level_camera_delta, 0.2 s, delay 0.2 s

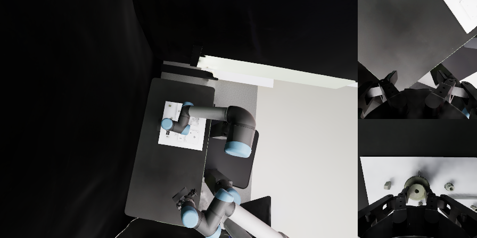R -77 1233 109, 0 100 0, 15 0 99, 32. L 52 1001 -349, 1 100 -2, 78 1 62, 85. Camera 1293, 0 99 15, 100 0 0

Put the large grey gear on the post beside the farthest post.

R500506495500500500468 L500500500
